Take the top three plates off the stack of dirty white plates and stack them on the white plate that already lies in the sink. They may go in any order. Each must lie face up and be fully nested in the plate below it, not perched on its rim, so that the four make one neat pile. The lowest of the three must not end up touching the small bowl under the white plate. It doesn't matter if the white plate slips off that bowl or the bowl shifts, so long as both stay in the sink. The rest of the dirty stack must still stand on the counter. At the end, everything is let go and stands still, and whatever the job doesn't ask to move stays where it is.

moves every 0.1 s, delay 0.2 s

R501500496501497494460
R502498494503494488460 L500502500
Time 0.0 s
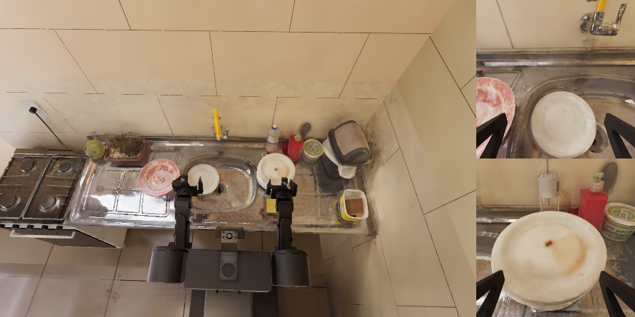C560 R553785382502536593600500498093e561810272 L439784387503537593600501496099e423810279

R506499487504491479460 L500502500
R506500482505489474460
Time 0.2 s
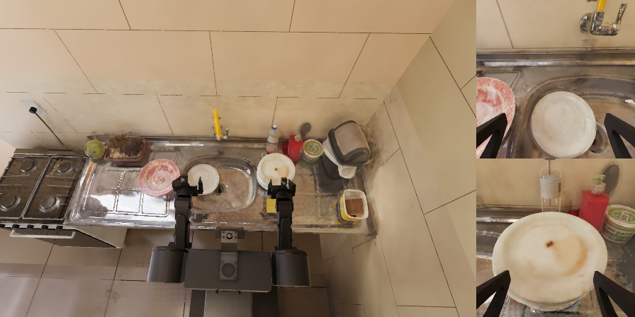C560 R553785381502535594600494501066e564809270 L439784387503537593600501496099e423810279

R505500481505487471471
R505501481505487471486
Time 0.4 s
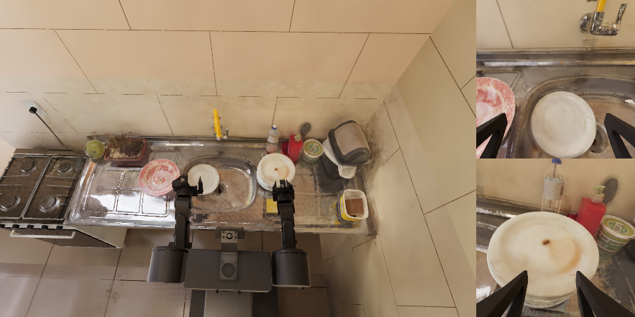C560 R555785378501531595597475508034e572807266 L439784387503537593600501496099e423810279

R505502486506486471500
R504506489506486470500
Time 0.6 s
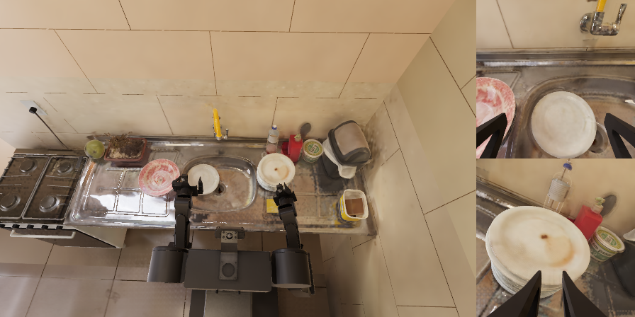C560 R556784374498527596585450516020e584802261 L439784387503537593600501496099e423810279

R504509493505487470500
R503511494504486471500
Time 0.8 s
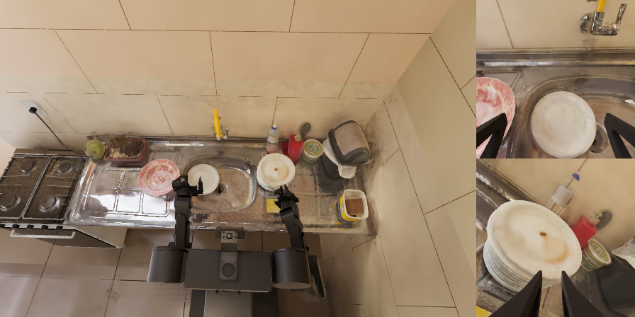C560 R557784373495524597574436520020e590798259 L439784387503537593600501496099e423810279

R503513495504486471500
R505515496503487470500
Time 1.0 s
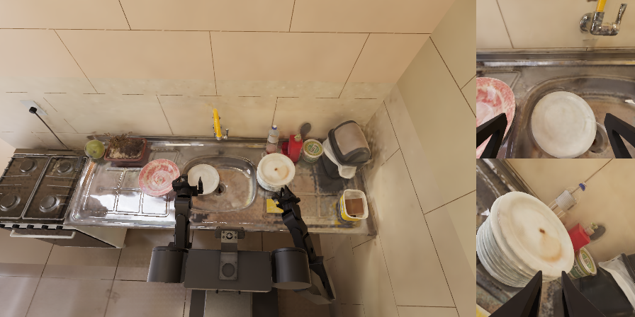C560 R557785372490521597552418523020e599791259 L439784387503537593600501496099e423810279

R505517496503487471500
R505515495503487472500
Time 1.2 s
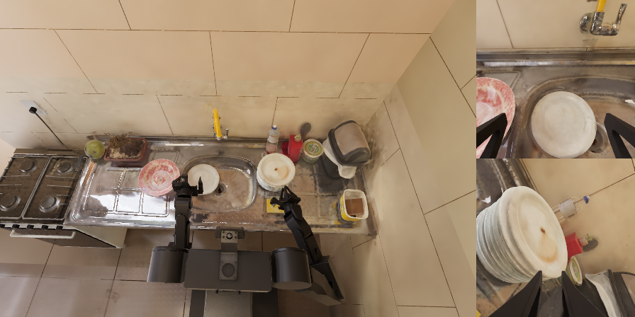C560 R558786371487521597536410524020e604787259 L439784387503537593600501496099e423810279

R506515495502490476500
R504513496502491480500
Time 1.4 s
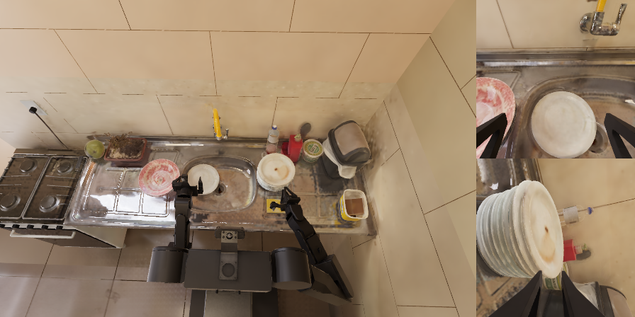C560 R559787370482521596514404523020e610782260 L439784387503537593600501496099e423810279

R500513504500495489500
R499512512498499496500
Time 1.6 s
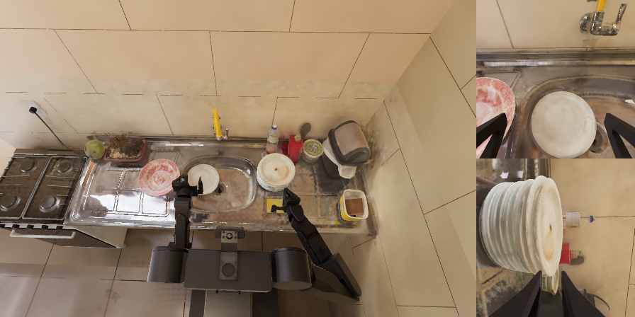C560 R559788370479521595498402521020e613778260 L439784387503537593600501496099e423810279

R498507516
R497502516
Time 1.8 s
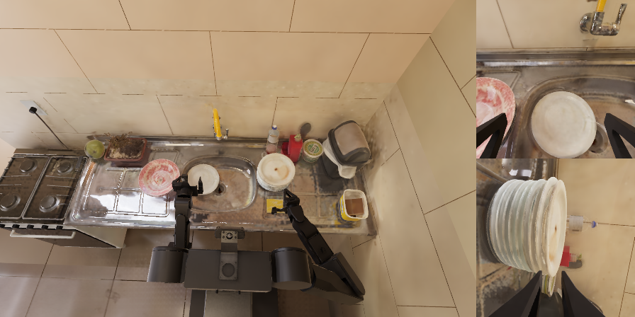C560 R559792370479525595494403524020e614777262 L439784387503537593600501496099e423810279

R498504509
R499503505
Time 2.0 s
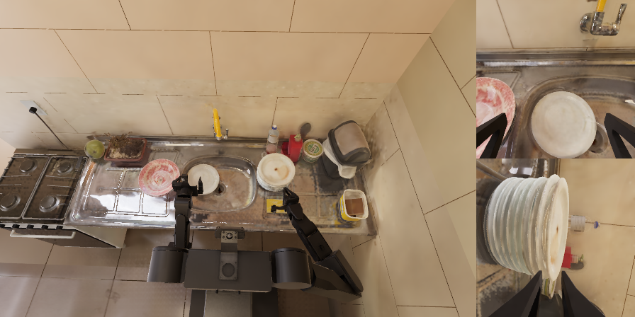C560 R559792373479524595495403523020e613778264 L439784387503537593600501496099e423810279

R500501503
R500501503
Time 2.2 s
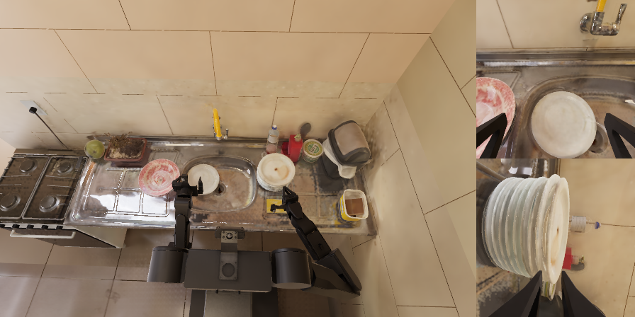C560 R559792374479524595495403523020e613778265 L439784387503537593600501496099e423810279

R500501503
R500501503
R500500503
R499500502
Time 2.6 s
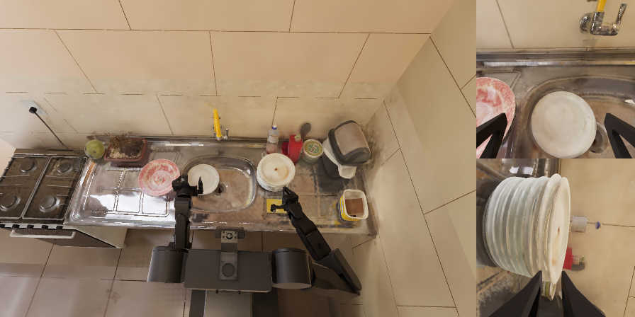C560 R559792374479524595494403523020e613778265 L439784387503537593600501496099e423810279

hold
hold
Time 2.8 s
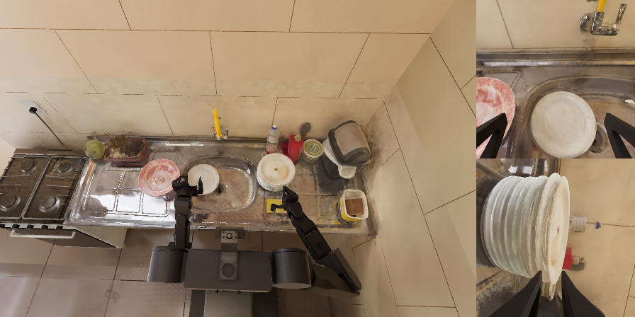C560 R559792374479524595494403523020e613779265 L439784387503537593600501496099e423810279

hold
hold
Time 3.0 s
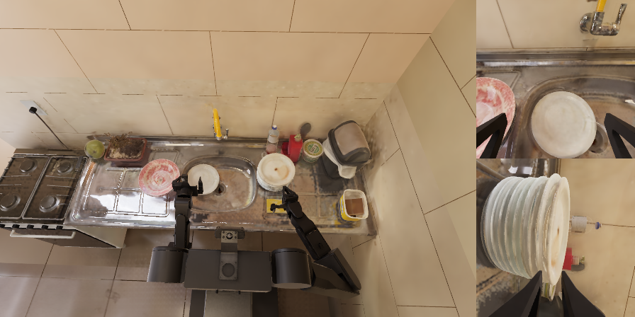C560 R558792375479524595494403523020e613779266 L439784387503537593600501496099e423810279

R499501505
R498503510
R497503512
R498504511
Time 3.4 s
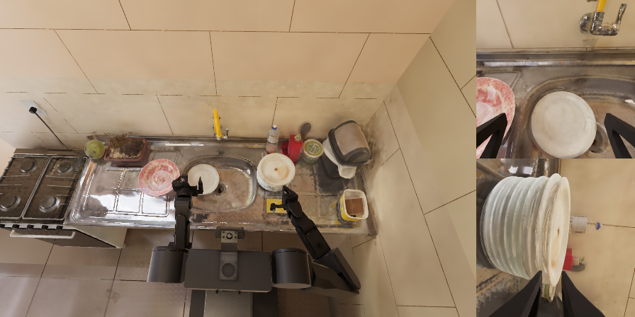C560 R558792376479524595494403523020e612780267 L439784387503537593600501496099e423810279

R498504510
R498503510
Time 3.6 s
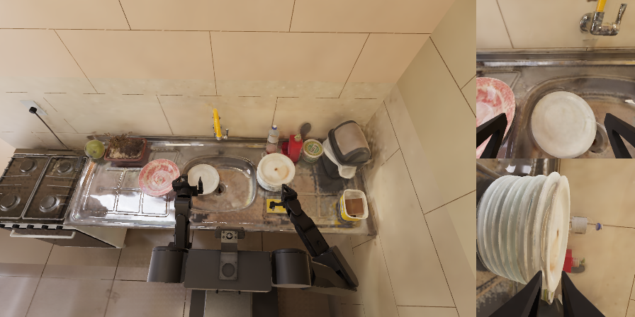C560 R558793378479524595494403523020e611781269 L439784387503537593600501496099e423810279

R497503510
R497502510
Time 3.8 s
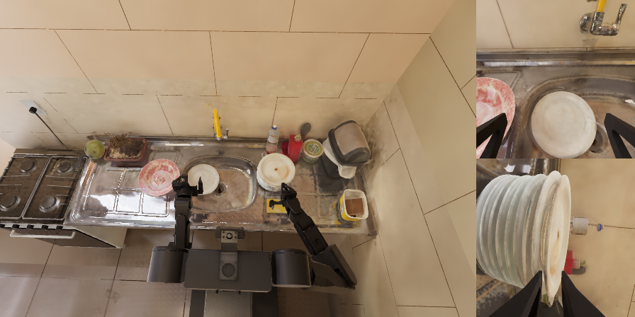C560 R557794380479524595494403523020e611782271 L439784387503537593600501496099e423810279

R498502506
R500501502
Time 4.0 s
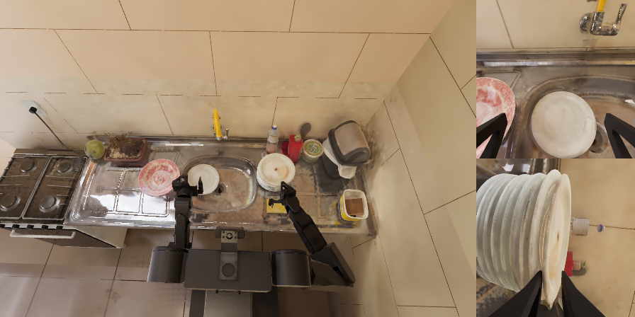C560 R557794383479524595494403523020e610782273 L439784387503537593600501496099e423810279

R500501500500500500481
R500501500500500500481
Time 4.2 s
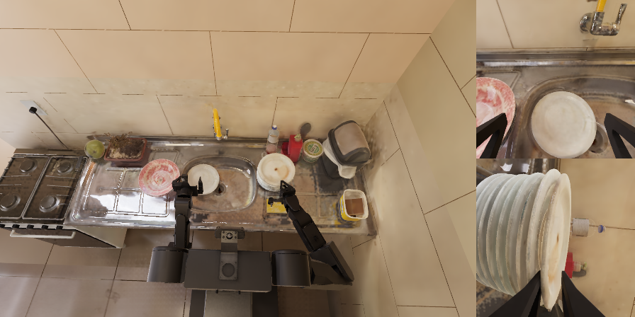C560 R557794383479524595494403523014e609783273 L439784387503537593600501496099e423810279

R500500500500500500493
hold
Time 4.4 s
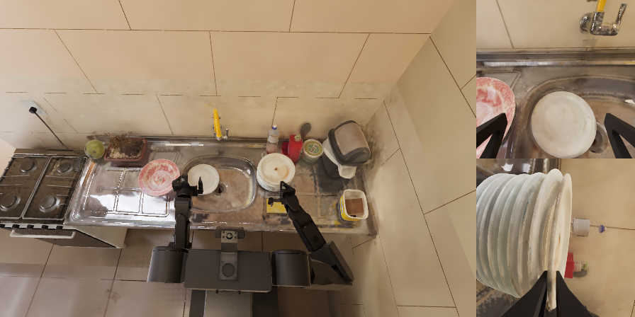C560 R557795383479524595494403523006e609783273 L439784387503537593600501496099e423810279

hold
hold
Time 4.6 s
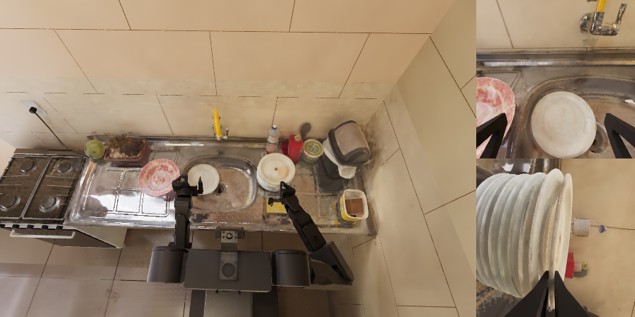C560 R556794383479524595494403524006e609783273 L439784387503537593600501496099e423810279

R500486500502500501496
R500473500505500502496
R485464500507496502496
R472456501509493503496
R447464502508488503496
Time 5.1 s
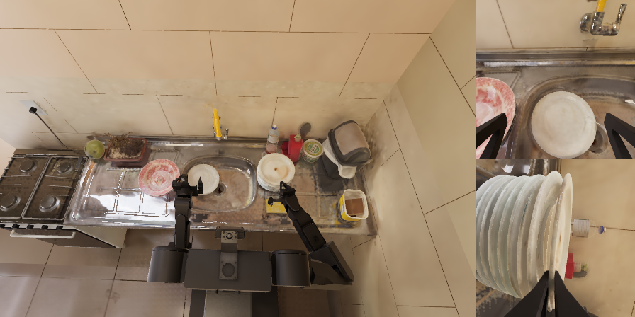C560 R555792383478524595494403523006e610783274 L439784387503537593600501496099e423810279

R428479500505484503496
R416493499502482503496
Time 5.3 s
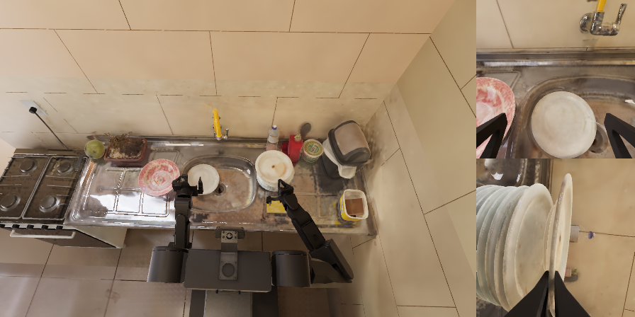C560 R549785384473519595493402518006e608784279 L439784387503537593600501496099e423810279

R418495500502482502496
R425502506502483501496
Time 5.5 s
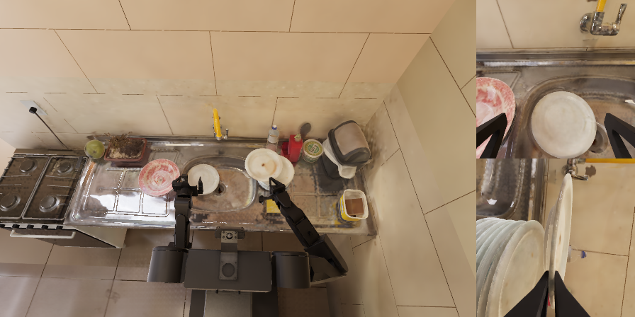C560 R528787384458519589492402517006e602788288 L439784387503537593600501496099e423810279

R429510511501484500496
R432522514499484499496
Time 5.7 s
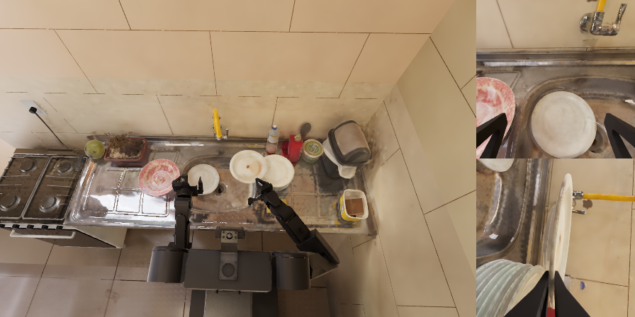C560 R516787385449518584490402515006e597790294 L439784387503537593600501496099e423810279

R434529515499483498496
R438534518499484497496
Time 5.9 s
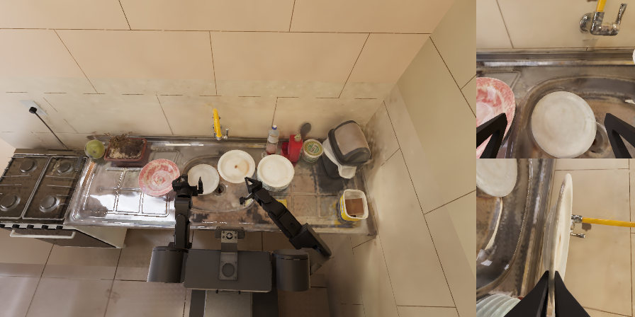C560 R503791388440519578488402515006e590792302 L439784387503537593600501496099e423810279

R440536519498484497496
R442536519498485497496
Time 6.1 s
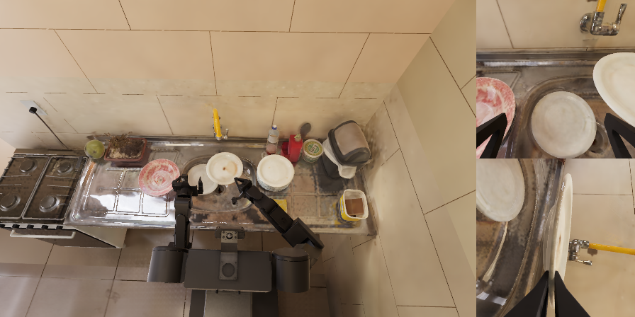C560 R490798390431521569484402514006e583792310 L439784387503537593600501496099e423810279

R444533520498486497496
R457531516498489497496
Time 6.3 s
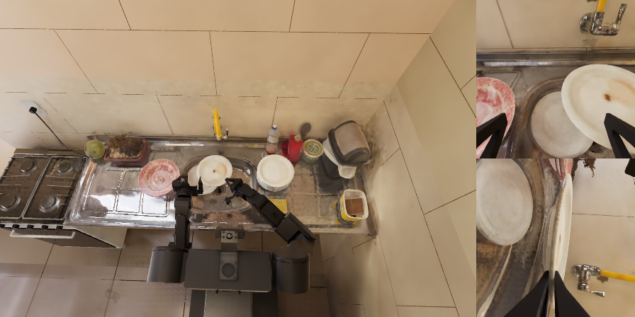C560 R478806394423523560481403513006e575792317 L439784387503537593600501496099e423810279

R468528514499493498496
R485529510500497499496
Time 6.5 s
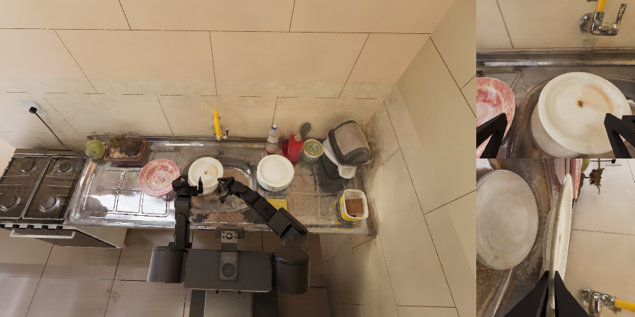C560 R466814397418526550478403512006e566791324 L439784387503537593600501496099e423810279

R493531507
R498522504
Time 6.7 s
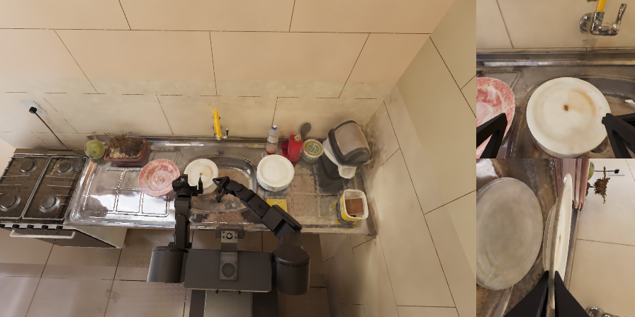C560 R464820399417526549477403512006e561791326 L439784387503537593600501496099e423810279

R498513502
R496502499
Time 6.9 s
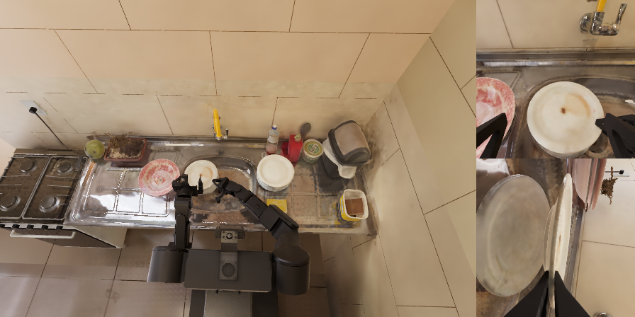C560 R464824400418527549475404512006e560791326 L439784387503537593600501496099e423810279

R495497497
R494494497
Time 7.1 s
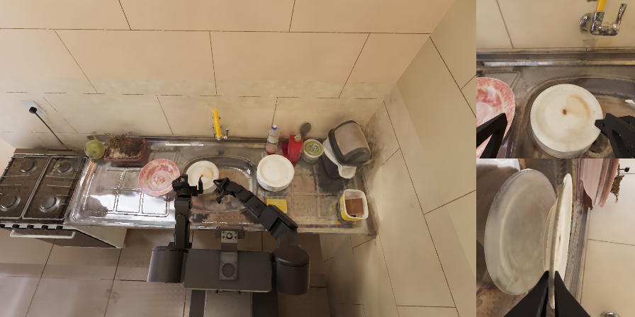C560 R465826400418528550475404513006e559791326 L439784387503537593600501496099e423810279

R495494497
R495494497
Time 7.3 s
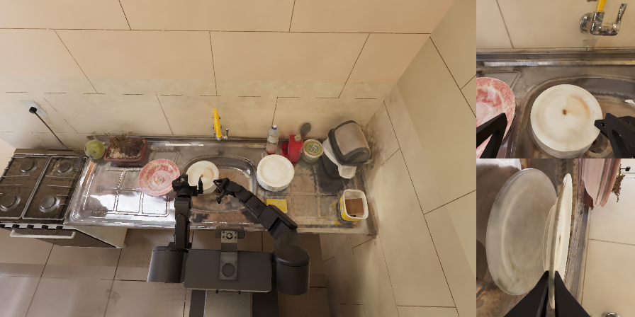C560 R465826400418528550475404513006e559791326 L439784387503537593600501496099e423810279

R494494497
R495495497
R496495497
R498496498
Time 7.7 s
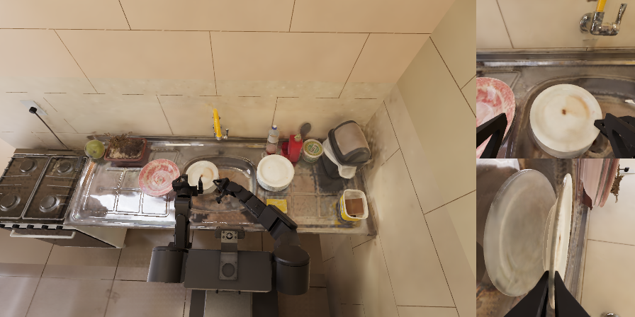C560 R464825400417527550476404512006e559791326 L439784387503537593600501496099e423810279

R499498499
hold
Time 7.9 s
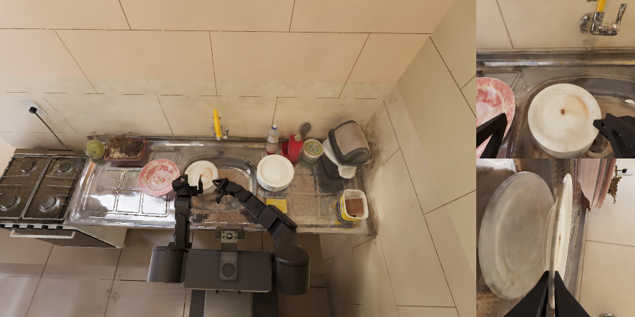C560 R463824400417526549476403511006e559791326 L439784387503537593600501496099e423810279

hold
hold
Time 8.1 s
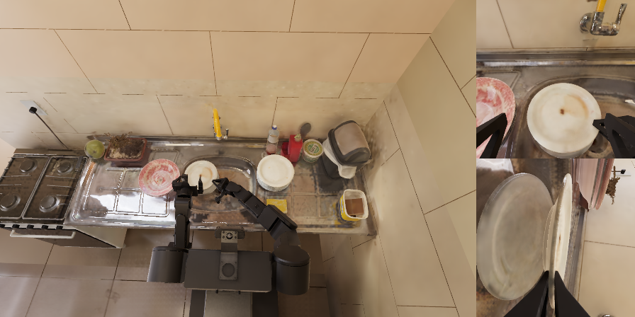C560 R463824399417525549477403511006e559791326 L439784387503537593600501496099e423810279

R500508501
R500515502500499499496
R501522502
R503522503
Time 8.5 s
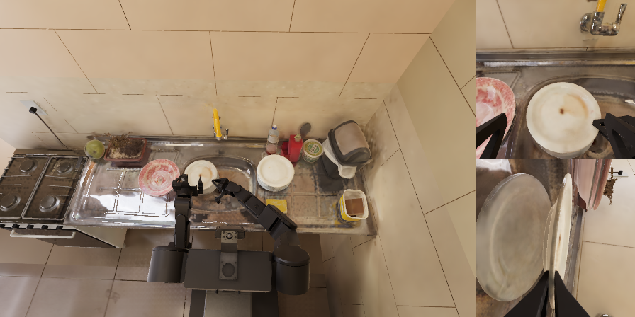C560 R462826400416525548477403510006e557791326 L439784387503537593600501496099e423810279

R503518502
R501515501
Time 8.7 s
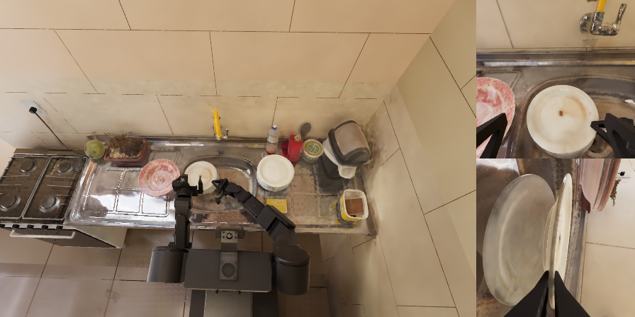C560 R463829400416525548477403510006e556791327 L439784387503537593600501496099e423810279

R503509499500500499540
R506505498500500499540
